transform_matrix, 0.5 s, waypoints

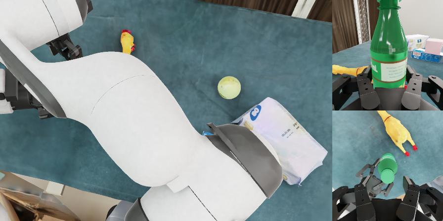R 474 325 280, -1 0 -100, -53 -85 0, 56. L 466 337 121, 33 -93 -15, -94 -34 0, 55. Camera 14 6 1037, 43 8 -90, 17 -98 0
right matrix: 0.848 -0.530 -0.008 0.474 -0.530 -0.848 0.003 0.325 -0.008 0.002 -1.000 0.280; gripper: 0.056
left matrix: 0.051 -0.942 0.332 0.466 -0.146 -0.335 -0.931 0.337 0.988 -0.001 -0.154 0.121; gripper: 0.055

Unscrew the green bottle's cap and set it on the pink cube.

right matrix: 0.845 -0.534 -0.015 0.471 -0.534 -0.845 0.002 0.327 -0.013 0.006 -1.000 0.279
left matrix: 0.052 -0.942 0.332 0.465 -0.143 -0.336 -0.931 0.338 0.988 0.001 -0.152 0.122; gripper: 0.015
